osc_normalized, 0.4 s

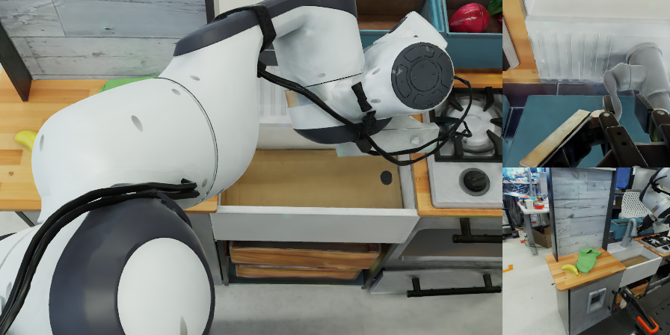R 752 -359 104, 53 4 -85, -6 100 1, 25. Camera 230 -196 922, 41 0 -91, 0 -100 0

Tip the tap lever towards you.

[0.052, -0.002, -0.014, 0.002, -0.004, 0.002, 0.40]
